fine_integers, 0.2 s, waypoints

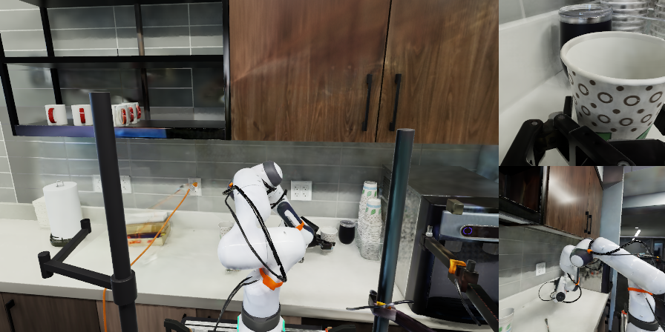R 667 -312 52, 51 -83 -24, -86 -52 -2, 77. Camera -768 -43 827, 96 10 -26, 10 -99 0
66746,-31216,5165,18143,-10377,14377,7683

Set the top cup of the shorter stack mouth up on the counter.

66837,-31207,5138,18158,-10437,14353,7621
